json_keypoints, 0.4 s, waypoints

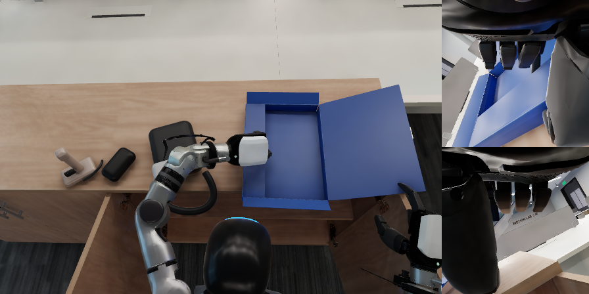R 289 -344 981, 78 33 -53, -62 31 -72, 91, tips 0 -75 196, 1 -179 207, 12 -114 113, 30 -118 109, 54 -128 112. L 440 7 914, 57 -11 -82, 1 -99 14, 59, tips -13 82 195, -13 146 202, -9 106 114, 9 110 112, 30 124 107. Camera 3 -3 1751, 46 11 -88, 13 -99 -6
{"right": {"points": [194.6, -383.8, 1044.0, 322.8, -361.0, 1021.0, 254.4, -326.8, 940.8], "thumb": [0.2, -75.1, 196.0], "index": [1.0, -179.1, 207.2], "middle": [12.1, -114.0, 113.3], "ring": [30.2, -118.3, 109.0], "little": [54.2, -128.0, 111.9]}, "left": {"points": [371.2, 19.3, 1011.6, 439.9, -32.7, 919.1, 439.1, 45.9, 908.3], "thumb": [-12.6, 82.4, 195.4], "index": [-13.1, 146.5, 202.4], "middle": [-9.1, 106.3, 113.8], "ring": [9.1, 110.4, 111.6], "little": [29.8, 124.3, 107.4]}}

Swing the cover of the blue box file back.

{"right": {"points": [194.7, -383.8, 1043.9, 322.4, -360.8, 1020.5, 254.9, -327.1, 941.1], "thumb": [0.3, -74.6, 196.0], "index": [0.9, -179.3, 207.2]}, "left": {"points": [371.5, 18.8, 1011.8, 440.3, -47.1, 921.3, 439.1, 59.0, 906.6], "thumb": [-11.3, 75.6, 197.9], "index": [-13.8, 157.5, 204.7]}}
